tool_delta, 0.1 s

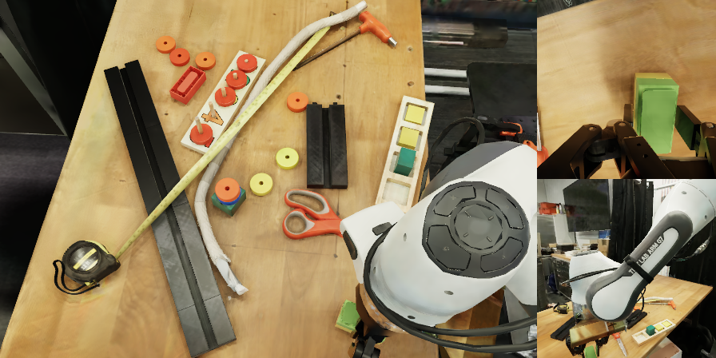R 119 649 111, -4 100 0, -39 -2 -92, 38. Camera 685, -1 90 44, 100 1 0

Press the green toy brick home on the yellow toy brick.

R500499498500500500517
